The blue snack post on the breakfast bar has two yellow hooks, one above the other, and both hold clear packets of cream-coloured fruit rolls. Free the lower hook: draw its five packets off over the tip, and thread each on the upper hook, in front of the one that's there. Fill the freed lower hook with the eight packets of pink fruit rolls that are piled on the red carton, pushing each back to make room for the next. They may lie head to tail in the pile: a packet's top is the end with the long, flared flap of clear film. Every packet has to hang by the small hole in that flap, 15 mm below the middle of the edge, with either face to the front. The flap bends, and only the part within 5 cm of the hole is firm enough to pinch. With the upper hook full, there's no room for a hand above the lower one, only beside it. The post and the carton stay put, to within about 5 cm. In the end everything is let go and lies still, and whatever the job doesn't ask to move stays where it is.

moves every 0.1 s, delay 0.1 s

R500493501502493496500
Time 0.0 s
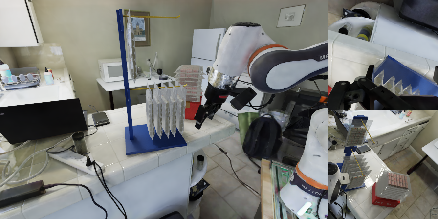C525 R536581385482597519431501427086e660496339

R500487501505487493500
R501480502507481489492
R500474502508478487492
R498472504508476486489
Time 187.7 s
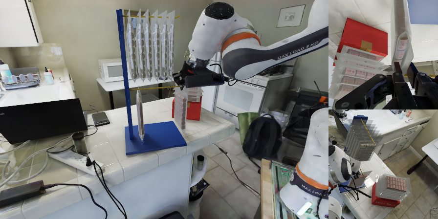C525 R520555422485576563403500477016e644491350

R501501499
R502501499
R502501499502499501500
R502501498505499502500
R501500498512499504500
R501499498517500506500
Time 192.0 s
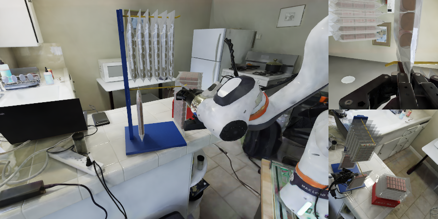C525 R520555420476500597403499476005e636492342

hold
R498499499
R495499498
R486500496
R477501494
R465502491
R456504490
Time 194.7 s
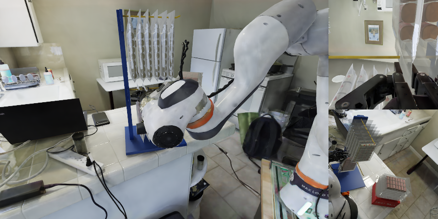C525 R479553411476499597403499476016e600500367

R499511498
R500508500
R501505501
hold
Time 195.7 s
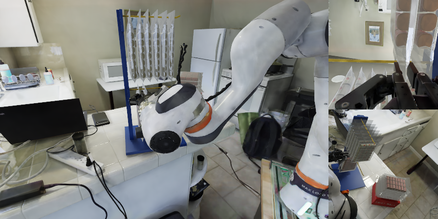C525 R478555408477500597403500477016e598501366

R518499456
R523499454
R520499468
R527498487
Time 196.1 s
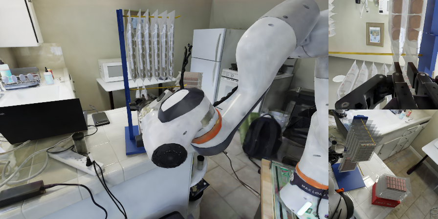C525 R481556396477501597403501477016e598501364

R532498502
R536497510
R536496510502499502500
R532497509501498503500
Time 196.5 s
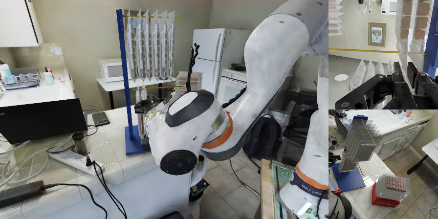C525 R486556394479501598402502479016e601499361

R524499507500497503500
R520500507500497503500
R518501507500497502500
R518502507499498502500
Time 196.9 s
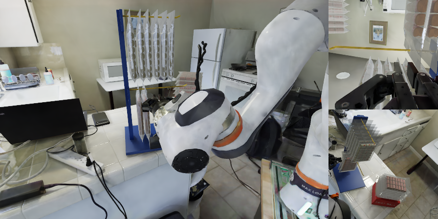C525 R492555395478500598402502478016e606497359

R518502507499498502500
R518501506499498503500
R518501506499498503500
R515501506499498503500
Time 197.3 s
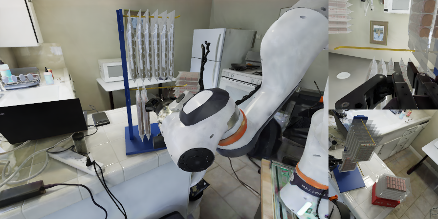C525 R494555395479500598402503479016e608496358

R512501505499497503500
R510502505499497503500
R509503505499498502500
R509503505499498502500
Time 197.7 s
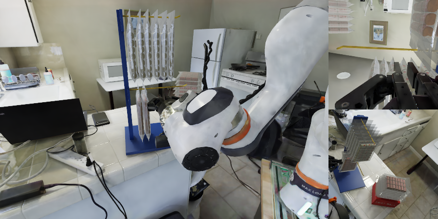C525 R496554395478500598402502478016e610495357

R508503505499498502500
R507501504
R506499502
R503499500
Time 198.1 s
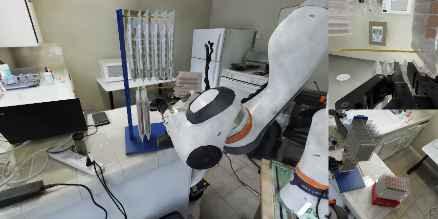C525 R498555397477500597403501477016e613494356

R501499498
R499500498
R498501499
R498501500
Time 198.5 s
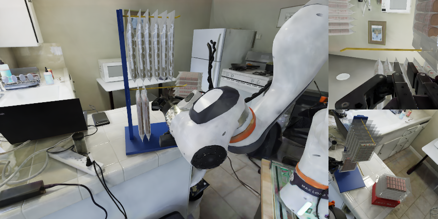C525 R498555396476500597403500476016e615494355

R498501501
R498501501
R498501500
R498501500
R498501499
R512503501497501500500
R527505503494501499500
R530503504494501499500
R540498507494501499500
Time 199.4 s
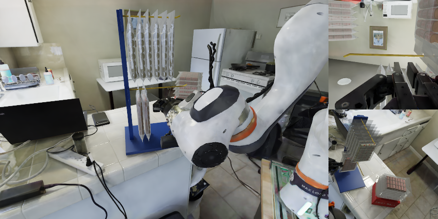C525 R501558397477505597403500477016e617493354

R548496510492502499500
R554496513491502498500
R547493512493502497500
R548490515492502497500
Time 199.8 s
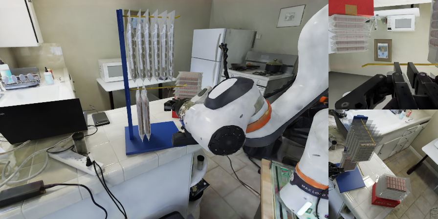C525 R513560399481517597402497481016e630492346

R549491517490502497500
R551491520487502497500
R542491515490501498500
R539487518489501499500
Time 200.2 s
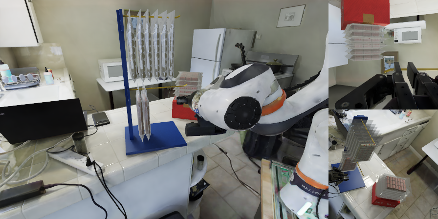C525 R523559404484528595401496485016e643493340

R537485521487501499500
R538483527485501499500
R530486521488500498500
R528479530486500500500
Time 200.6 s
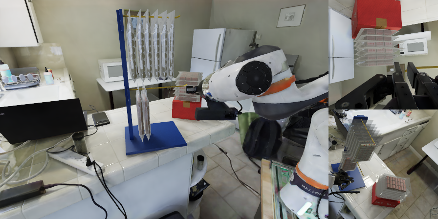C525 R533555412487540591401492489016e655495337

R527473539482500501500
R523465552479500502500
R517458560477500503500
R506461555480499504500
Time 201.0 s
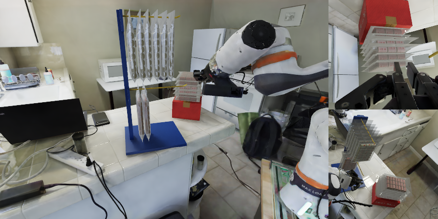C525 R541546425487555582401487494016e662497338

R498469548483499503500
R492477542485499503500
R488488531488498501500
R484491533488498501500
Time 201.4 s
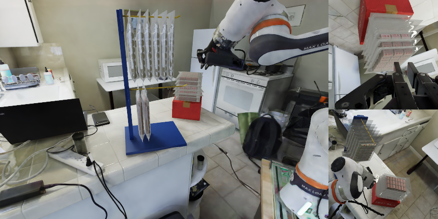C525 R544533441483567572403477498016e663496343

R482492536487498501500
R482490542486498502500
R483492537488498501500
R482494539488497502500
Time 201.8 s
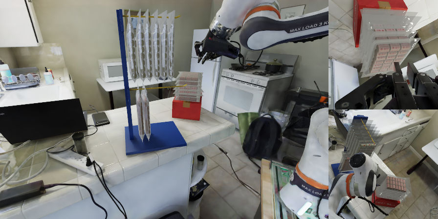C525 R542530450479573565404472501016e659494348

R480496540488497502500
R479496544487497503500
R481498539489497502500
R482498541490497502500
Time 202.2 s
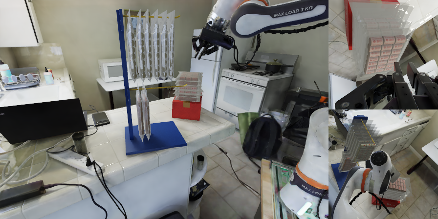C525 R540526461473579556406466504016e653492355

R482499542490497502500
R483498546489496503500
R485500540491496502500
R489499541492496502500
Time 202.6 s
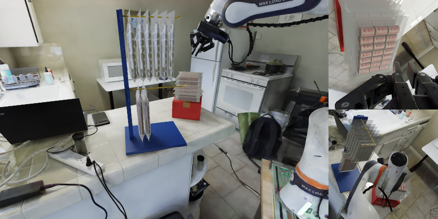C525 R538524473467582547409459507016e645491362

R492499541492496503500
R496498543491495504500
R497499536493495502500
R503499534494495502500
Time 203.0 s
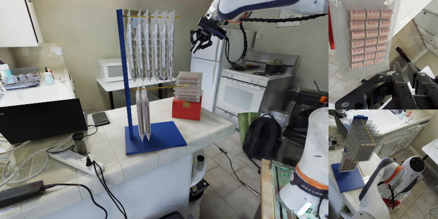C525 R539521488458581540414451509016e638491368

R507499532494494504500
R512498534493493505500
R512500528494493503500
R516501528495493505500
